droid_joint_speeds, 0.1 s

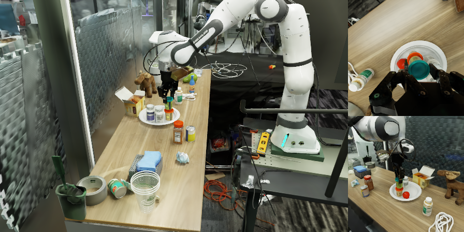R joints -8 17 9 -115 -6 131 27, 593 3 116, -3 -2 -100, 38 92 -3, 50. Camera 201 1320 769, 23 -85 -48, -96 -27 0

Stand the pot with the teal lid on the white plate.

[0.00, 0.02, 0.00, -0.01, -0.01, 0.01, 0.00, 0.87]
